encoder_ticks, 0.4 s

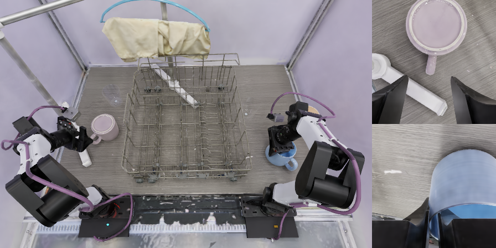R joints -19 83 48 -51 -11 -23, 204 -353 54, 13 16 -98, 9 -98 -15, 9. L joints 44 76 47 -40 47 62, 261 414 115, 69 -35 -64, -46 -89 -1, 66. Camera -112 -6 856, 50 1 -87, -1 -100 -1
1831,2988,2594,1464,1923,1786,9,2544,2911,2583,1597,2585,2757,66

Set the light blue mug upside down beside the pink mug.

1832,2843,2589,1439,1914,1801,0,2544,2911,2583,1597,2585,2757,66
